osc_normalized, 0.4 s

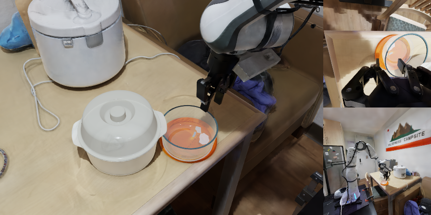R 502 -20 112, -1 19 -98, -1 98 19, 51. Camera 121 508 758, 51 -47 -72, -68 -73 0

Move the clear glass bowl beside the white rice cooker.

[-0.001, 0.025, -0.144, 0.000, 0.000, 0.000, -0.18]
